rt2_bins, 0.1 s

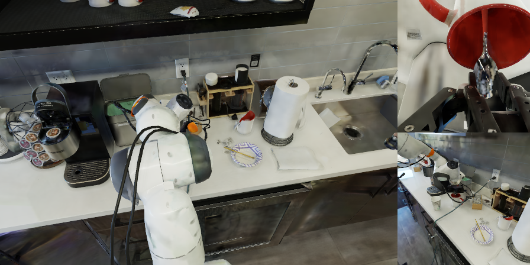R 699 96 132, 36 42 -84, -76 65 0, 30. Camera -137 -14 1008, 68 -8 -73, -13 -99 -1

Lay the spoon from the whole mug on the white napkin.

0 129 130 135 128 128 128 254
